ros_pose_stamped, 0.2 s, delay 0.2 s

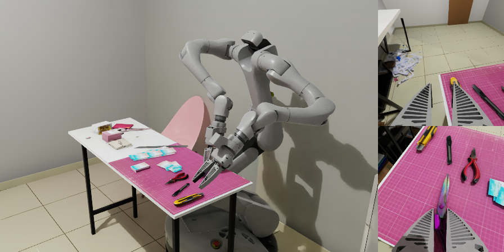R 321 201 25, 33 27 -91, 63 -78 0, 27. L 486 467 119, 74 6 -66, 9 -100 0, 47. Camera 982 1679 841, -33 -88 -34, -94 35 0
right_pose: {position: {x: 0.3212, y: 0.2012, z: 0.0247}, orientation: {x: -0.920, y: -0.327, z: -0.203, w: 0.072}}
right_gripper: {position: 0.0270}
left_pose: {position: {x: 0.4861, y: 0.4672, z: 0.1186}, orientation: {x: -0.911, y: -0.040, z: -0.409, w: 0.017}}
left_gripper: {position: 0.0473}

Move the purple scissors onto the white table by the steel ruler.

right_pose: {position: {x: 0.3210, y: 0.2009, z: 0.0294}, orientation: {x: -0.920, y: -0.327, z: -0.202, w: 0.072}}
right_gripper: {position: 0.0000}
left_gripper: {position: 0.0480}
